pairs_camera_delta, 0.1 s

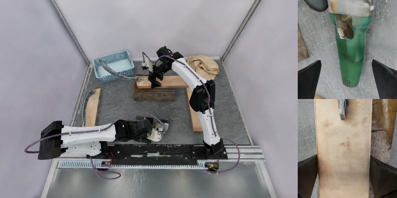R 22 -116 881, -66 37 65, 1 -86 50, 81. L -33 163 792, 43 6 90, -11 99 -1, 86. Camera 855, -3 -49 -87

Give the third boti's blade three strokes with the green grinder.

R: position x=+0 y=+0 z=+3 rotation rx=+0.1 ry=+0.2 rz=+0.1 grip=-41 | L: position x=+0 y=+0 z=+0 rotation rx=+0.0 ry=+0.1 rz=+0.0 grip=-1
